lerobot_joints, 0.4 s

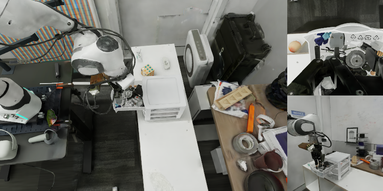R joints 20 7 -20 -137 2 143 0, 502 1 470, 0 0 -100, 3 100 0, 49. Camera 593 -421 1263, 3 45 -89, 100 -6 0
{"j1.pos": 20.4, "j2.pos": 6.5, "j3.pos": -20.3, "j4.pos": -136.6, "j5.pos": 2.0, "j6.pos": 143.1, "j7.pos": 0.2, "grip.pos": 56}

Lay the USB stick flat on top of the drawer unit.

{"j1.pos": 21.4, "j2.pos": 7.6, "j3.pos": -21.5, "j4.pos": -138.1, "j5.pos": -0.4, "j6.pos": 153.4, "j7.pos": 13.1, "grip.pos": 30}
